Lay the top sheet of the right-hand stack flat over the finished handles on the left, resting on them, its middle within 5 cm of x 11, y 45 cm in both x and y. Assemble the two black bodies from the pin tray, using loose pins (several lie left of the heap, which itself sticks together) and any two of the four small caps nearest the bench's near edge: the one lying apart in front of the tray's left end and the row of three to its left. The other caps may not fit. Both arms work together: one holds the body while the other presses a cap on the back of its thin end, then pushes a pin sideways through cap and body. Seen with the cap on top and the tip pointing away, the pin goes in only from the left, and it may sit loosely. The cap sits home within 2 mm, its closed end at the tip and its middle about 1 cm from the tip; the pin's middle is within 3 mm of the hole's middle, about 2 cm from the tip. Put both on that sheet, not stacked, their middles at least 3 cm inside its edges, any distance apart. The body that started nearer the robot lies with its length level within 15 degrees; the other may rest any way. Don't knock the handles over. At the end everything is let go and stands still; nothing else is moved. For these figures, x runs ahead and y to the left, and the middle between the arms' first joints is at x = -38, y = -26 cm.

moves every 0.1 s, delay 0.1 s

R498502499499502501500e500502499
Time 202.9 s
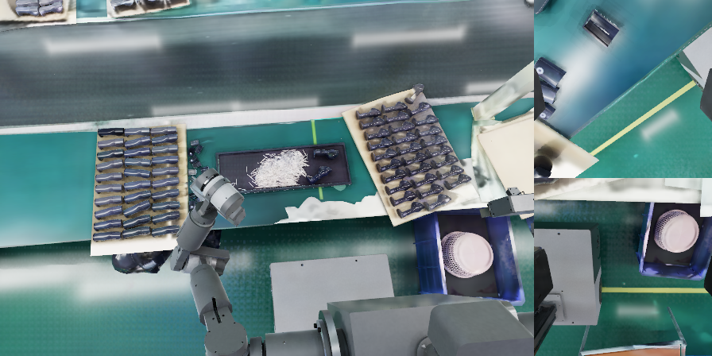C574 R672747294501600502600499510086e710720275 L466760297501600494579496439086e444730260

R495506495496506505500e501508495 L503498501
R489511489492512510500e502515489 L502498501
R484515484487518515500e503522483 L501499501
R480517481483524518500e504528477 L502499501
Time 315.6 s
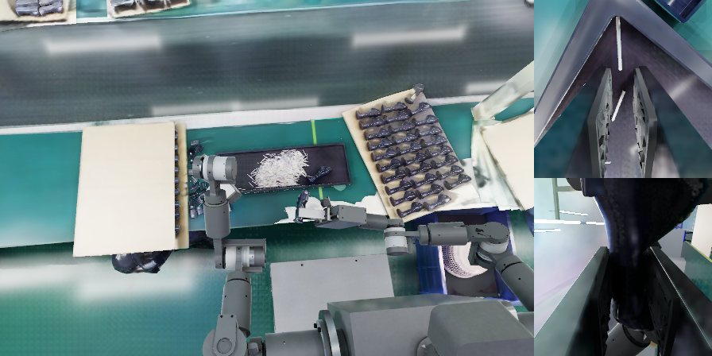C574 R521731291404473506473596502017e660738275 L467778324512599511434500575011e471740262

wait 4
L499501500
L500502500
L500503500
L500503499
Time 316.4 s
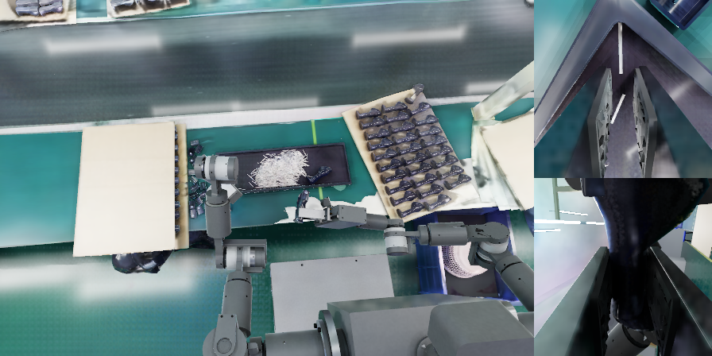C574 R521731291404473506473596502017e660738275 L467778323511599510432500574011e471740262

L500503499
L500502500
hold
hold
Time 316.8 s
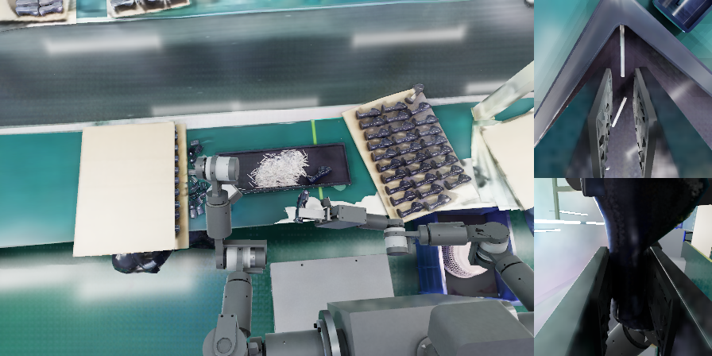C574 R521731291404473506473596502017e660738275 L467779323510599510432499574010e471740261

hold
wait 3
L500501500499500500490
L500501500500500500490
hold
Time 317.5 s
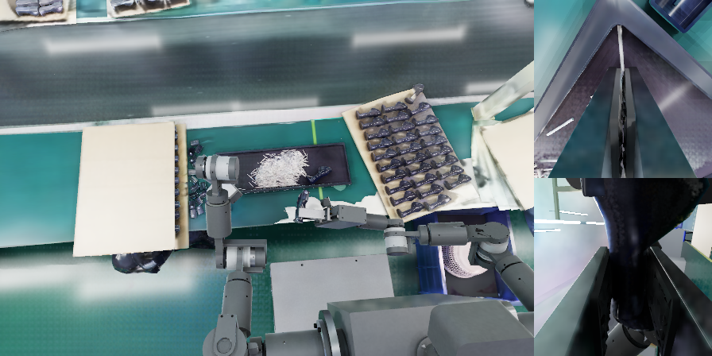C574 R521731291404473506473596502017e660738275 L466779323510599510432499573000e471740262

hold
hold
L501498501
L502494502
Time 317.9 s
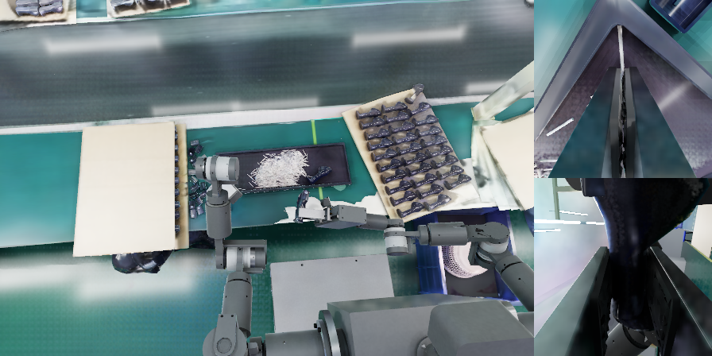C574 R521731291404473506473596502017e660738275 L466779323510599510432499573000e471740262

L502490502
L502489501
L501487502
L501487501
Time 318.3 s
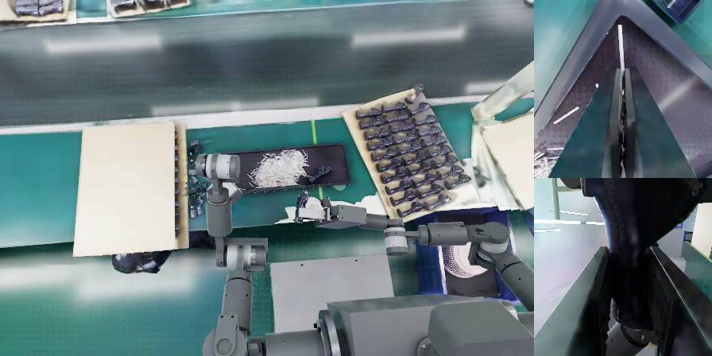C574 R521731291404473506473596502017e660738275 L467776324510599510432499574000e472739263

L500492501
L500498500
hold
hold
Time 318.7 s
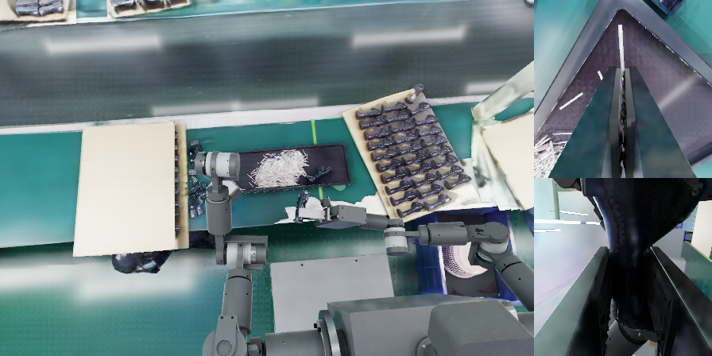C574 R521731291404473506473596502017e660738275 L467773324510599510432499574000e471737264

L500500500502521502500
L500500500504541504500
L499500500504546504500
L499500500505546504500
L499500500505546505500
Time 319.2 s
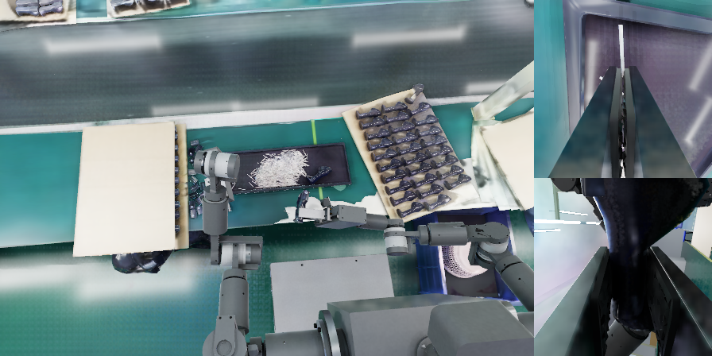C574 R521731291404473506473596502017e660738275 L468772324511599509484492598000e467736264

L499500500505546505500
L500500500505546504500
L500501500505546504500
L499501500502525503500
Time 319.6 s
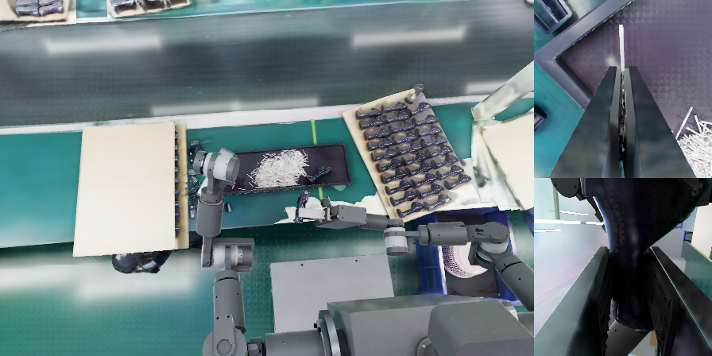C574 R521731291404473506473596502017e660738275 L468772324511599510554486583000e461735263

L499500500500505501500
hold
hold
L502499501501501500500e500500500
L507494503501506500500e501497503
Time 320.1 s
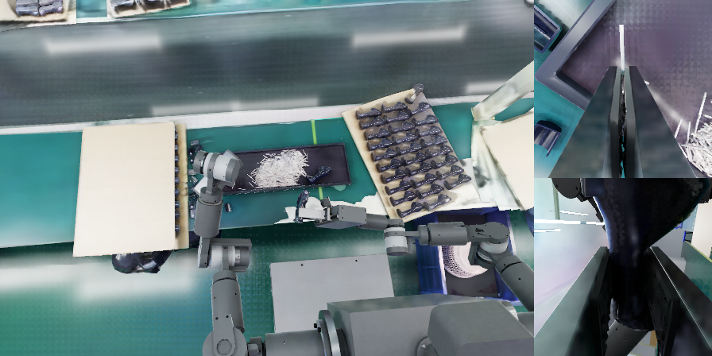C574 R521731291404473506473596502017e660738275 L468773324511599509565486575000e460735263

L515488505502512500500e503493507
L523481508504518501500e504489509
L529476509505524501500e505486512
L534472509505529502500e507482514
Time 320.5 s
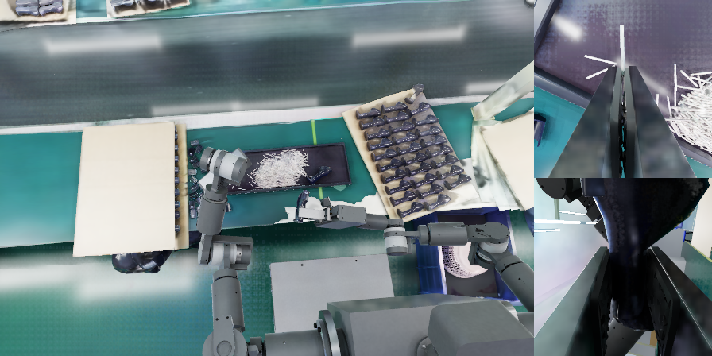C574 R521731291404473506473596502017e660738275 L475767326512599511579484559000e461732265

L538469507506533503500e508479515
L541466504506536504500e508476515
L543465500506539505500e510473516
L542465496506541506500e511472515
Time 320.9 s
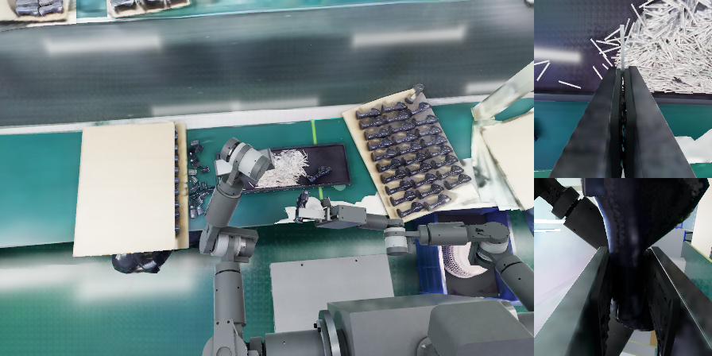C574 R521731291404473506473596502017e660738275 L491754328513598512598485510000e464722272

L541466492506542508500e511470514
L539468488505543509500e512467513
L535470485504544510500e513466511
L531473482503543512500e513466510
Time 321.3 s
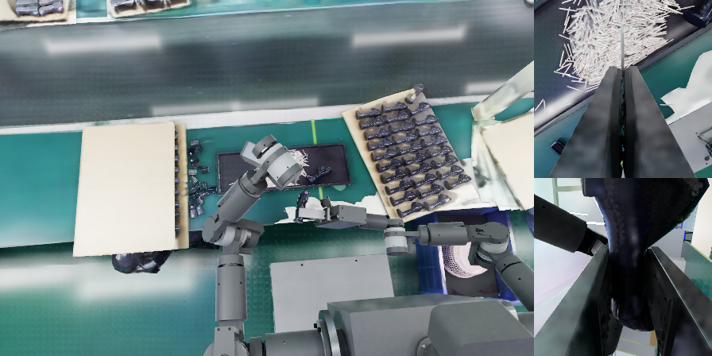C574 R521731291404473506473596502017e660738275 L508740324510599512585498447000e469709277

L526476479502541513500e514465508
L521479478500539513500e514466505
L517482479499537514500e514467504
L513485479498534514500e513469502
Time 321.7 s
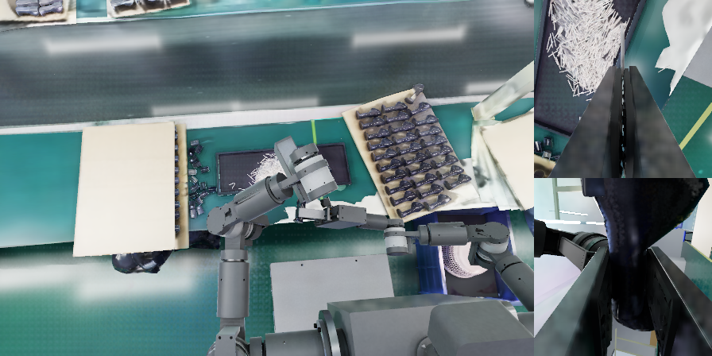C574 R521731291404473506473596502017e660738275 L519731315498599511537511408000e475695280

L509487480497531513500e512472500
L505489482497528512500e511475499
L502491484497523511500e510478498
L501493486497519510500e509482498
